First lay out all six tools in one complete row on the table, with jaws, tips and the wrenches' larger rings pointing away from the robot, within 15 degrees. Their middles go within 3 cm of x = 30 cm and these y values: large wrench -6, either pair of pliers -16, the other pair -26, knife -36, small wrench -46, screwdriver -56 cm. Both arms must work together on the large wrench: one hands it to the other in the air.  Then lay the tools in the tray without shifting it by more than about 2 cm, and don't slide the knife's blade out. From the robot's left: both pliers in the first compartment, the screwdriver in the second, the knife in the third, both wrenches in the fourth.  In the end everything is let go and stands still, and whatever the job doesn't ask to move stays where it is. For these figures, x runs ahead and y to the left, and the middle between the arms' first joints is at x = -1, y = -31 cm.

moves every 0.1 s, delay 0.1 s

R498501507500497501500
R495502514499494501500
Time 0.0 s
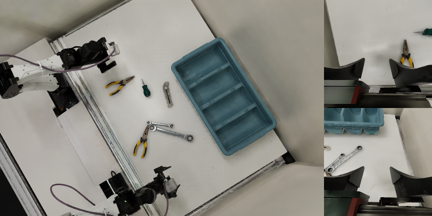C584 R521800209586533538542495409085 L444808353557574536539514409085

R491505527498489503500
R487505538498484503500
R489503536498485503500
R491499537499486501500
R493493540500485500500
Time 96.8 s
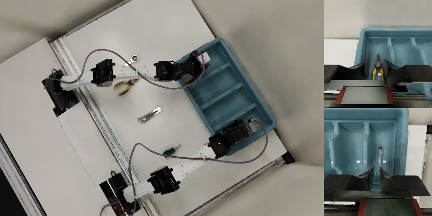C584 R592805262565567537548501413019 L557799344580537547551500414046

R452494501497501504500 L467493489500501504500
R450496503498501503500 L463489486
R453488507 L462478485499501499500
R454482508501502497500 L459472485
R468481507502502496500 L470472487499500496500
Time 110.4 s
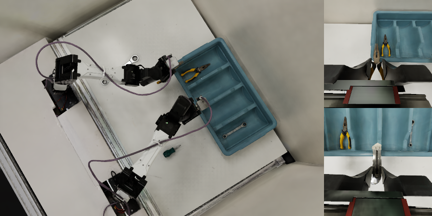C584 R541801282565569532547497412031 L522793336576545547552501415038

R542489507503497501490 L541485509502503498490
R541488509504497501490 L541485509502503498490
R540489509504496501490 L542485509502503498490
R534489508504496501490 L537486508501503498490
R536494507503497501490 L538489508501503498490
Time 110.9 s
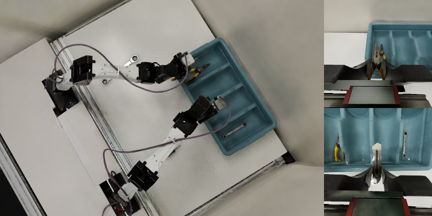C584 R559801283565569531546497411031 L539791339578541548552501415038

R537498506503497501490 L537493509502502499490
R529497507503497501490 L530492507502502499490
R527506505503497501490 L524502507
R523513504503497502490 L517512506501503501490
R523518505504497501490 L518517507
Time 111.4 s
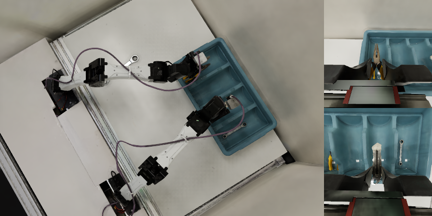C584 R571805283565570531546497411031 L552792340578540548552501414038

R521521508505497500490 L518522507
R519521507505498499490 L514523506
R518518508506498498490 L513518504501502496490
R516519508506498498490 L512509503501502494490
R513521508506498499490 L511502503501502492490
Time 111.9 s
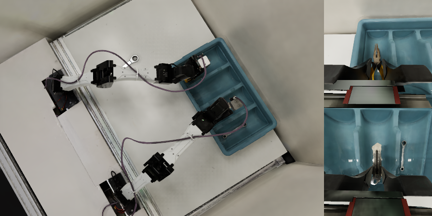C584 R576816283564571530546496411031 L555808341576544548551503414038

R511515507505498499490 L509499503501502493490
R510512506505498499490 L507503503501502495490
R509508507506498499490 L507504503501502496490
R508506506506498499490 L506504503501502496490
R508507505505498499490 L505505503501502497490
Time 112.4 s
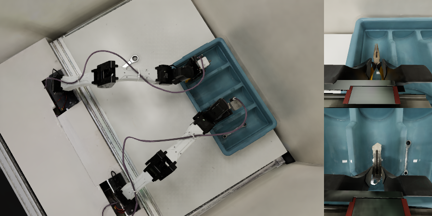C584 R578823283564571531546497411031 L556811341578541548552502414038

R507508505505498500490 L504506503501502497490
R507508505505498500490 L505505503501502497490
R506508505505498500490 L505503503501502497490
R505507504504498500490 L505503503501502497490
R505504504504498500490 L505500503501502497490
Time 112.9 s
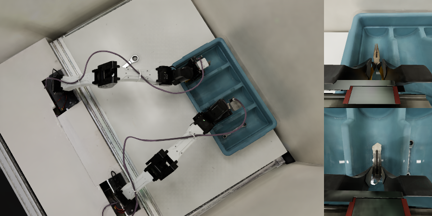C584 R578826283564570531546497411031 L556815341578541548551502414038

R505501504504498500490 L504498503501502497490
R505500505505498500490 L504496503501502497490
R505499504505499500490 L504495503501502497490
R505500504504499500490 L504494503501502497490
R504499504504499500490 L505493503501502497490
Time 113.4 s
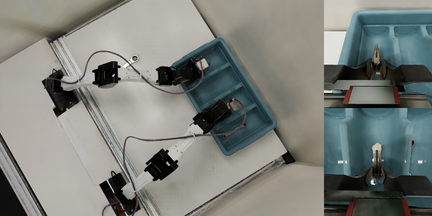C584 R579827284564570532547497412031 L556816341578540548551502414038

R504499504504499500490 L504494502
R503498503503499500490 L503495502
R502498502 L502497501
L501498500
hold
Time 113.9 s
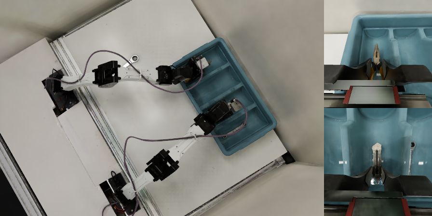C584 R580827284564569535548500412031 L557815342580538547550501413038

hold
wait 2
L500499499500500500514
L500499499500500500509
L500499499500500500509
hold
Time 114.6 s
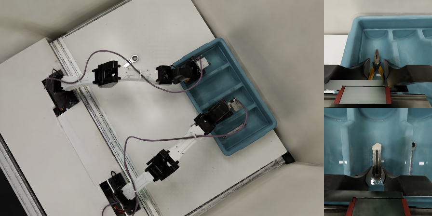C584 R580827284563569535548500412031 L558814342580537546550501413047

L498496499
L498490499
L498476499
L498461499
L498459499
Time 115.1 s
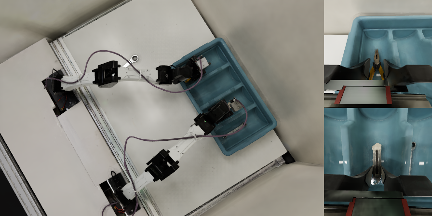C584 R580827284563569535548500412031 L558814342580538546550501413047

L494451500499499501500
L488450502
R500499500500500500514 L475448505499498503500
R500499500500500500509 L465441508498497501500
R500499500500500500509 L455445512498496500500
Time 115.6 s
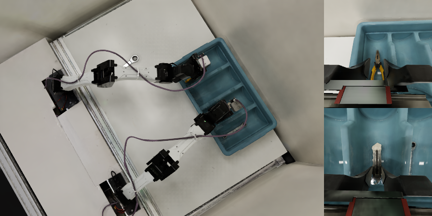C584 R580827284563569535548500412036 L556806342578541546550503413047

L451456515497495500500
L453470516497494501500
R500497500 L455483515497494501500
R500496500 L454489514496494501500
R500494500 L452490513496494501500
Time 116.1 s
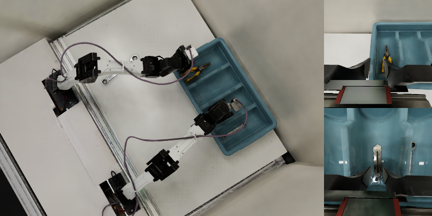C584 R580827284563569535548500412040 L538796347574545549553504416047

R500494500 L465484510497495498500
R500491499 L467479511497495497500
R499489498 L465480511497495497500
R498486498 L455486512497495499500
R497489498 L464487510497496499500
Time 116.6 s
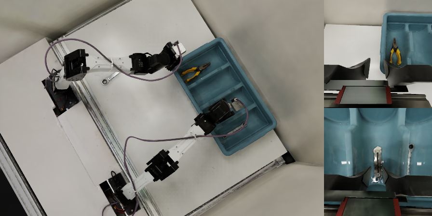C584 R581825285564568535548501412040 L524796351570550551557504418047

R493484495 L465486510497496498500
R489480491 L464487509497496498500
R486472488 L455494509496496501500
R487471489 L464493508497496500500
R482460485501500498500 L464490509497496500500
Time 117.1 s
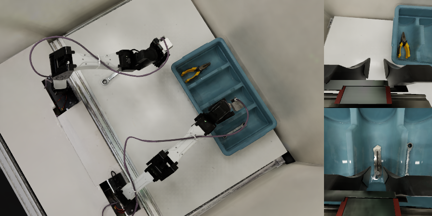C584 R579823284563570534548500412040 L509795356566552554561503421047

R477454481 L461494508496496501500
R471453476 L453499509495496503500
R479456483502501497500 L461498507496496502500
R477459483502501496500 L460499507496496502500
R472467480502501497500 L458502505496497503500
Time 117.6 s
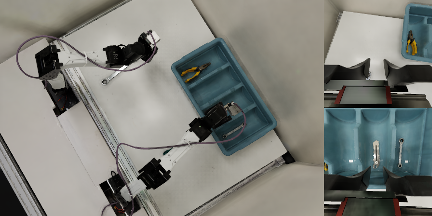C584 R573810278564568535547500412040 L496793361564553556565502424047

R465473475 L450506507495496505500
R472475482 L460504507495497504500
R472476484503500497500 L460502506495497504500
R467484480503500496500 L458505504495497505500
R459495474502501498500 L450510505494497507500
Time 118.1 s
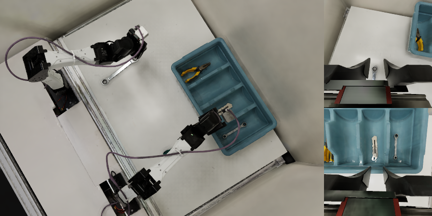C584 R564802270566567535547500412040 L483792365561555557568500427047

R458497473503501497506 L447509506494496507500
R462496476505501495506 L448507507495497506500
R466498478505501495505 L451509504495498506500
R466502478504501495506 L451511503495498507500
R466504479504501495506 L451512503494498508500
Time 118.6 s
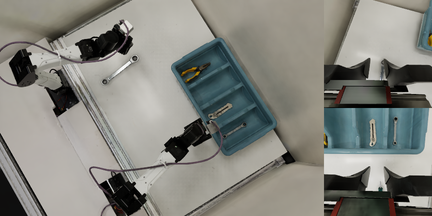C584 R549804258566567535547499412046 L466792370556559559573499432047

R469505481504501496500 L456512502494499508500
R468506479504501496506 L454512502494499508500
R469506478504501496505 L453513501494499508500
R473506481504501496500 L460514498494500507500
R471507480503501497505 L459514499494500507500
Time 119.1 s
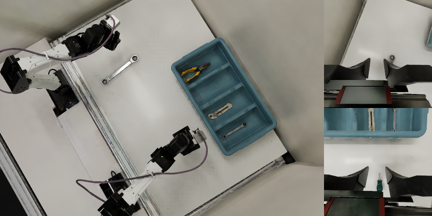C584 R537808250568564536547499412055 L451792375551562560577499436047

R470508480503501497505 L458514499493500507500
R475508484502501498500 L466515497494501507500
R474510482502501498500 L465513496494500507500
R475510482503501498500 L466513495493501506500
R470516478502501498505 L462515496492501506500
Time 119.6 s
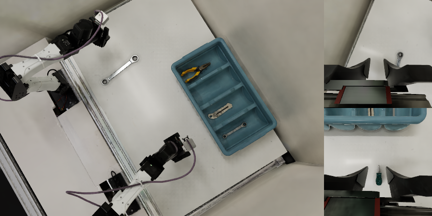C584 R528810243570561537547500412060 L439792378547564560579500439047

R468516477501501499505 L458514499493499506500
R472513480502502498500 L464514495493501506500
R476514482 L469514493492502506500
R483513486 L478514491493503505500
R485514487 L481514490493503505500
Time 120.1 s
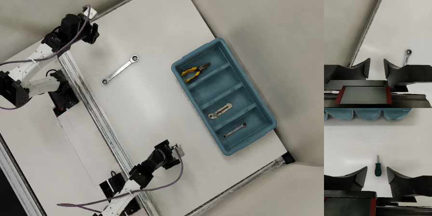C584 R518813236572558538547501412065 L425793382542567561582501443047

R487513489 L484513490493503504500
R485515489 L484512490493502503500
R486514489500501500500 L485512491494502503500
R488513490 L487511490494502503500
R488513490 L488511490494502503500
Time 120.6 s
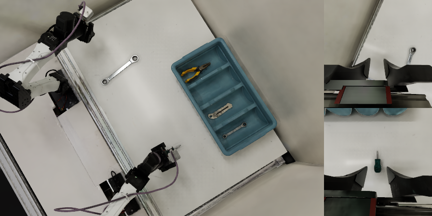C584 R514815233572557538546501411065 L420794384541569560582501443047

R491511492 L490511490494502503500
R490512492 L490511490494502502500
R490514491 L490510490494502502500
R490514492 L491510490494501502500
R492512493 L494510489494501502500
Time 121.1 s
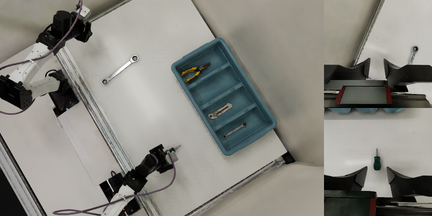C584 R512816232573557538546501411065 L417794384540570559582501443047

R494510495 L496509488494502502500
R494510495 L497509489495502501500
R495510495 L497509489495502501500
R494510495 L497508490495501501500
R495509495 L497508490495501501500
